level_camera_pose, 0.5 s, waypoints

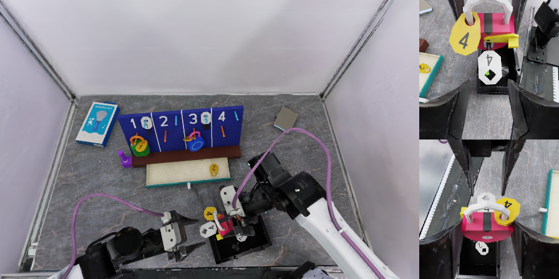R 42 644 100, -82 50 -29, -31 5 95, 66. L -23 687 77, 94 20 29, 31 -5 -95, 54. Camera 877, 1 88 47, 100 -1 0
R510661275418550471469505595066 L494672269594520529531495405054

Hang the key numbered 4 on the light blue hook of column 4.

R510661275418550471469504595025 L499669271594516529530496405054
